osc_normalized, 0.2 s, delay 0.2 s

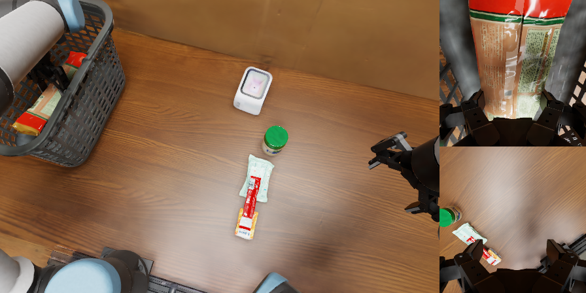R 325 -246 325, -3 1 -100, -67 -74 1, 85. L 432 604 103, -36 -12 -92, -8 -98 16, 70. Camera 141 24 820, 33 9 -94, 26 -97 0

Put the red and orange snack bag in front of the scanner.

[0.000, 0.000, 0.000, 0.000, 0.000, 0.000, -1.00, -0.002, -0.039, 0.304, 0.000, 0.000, 0.000, 0.30]
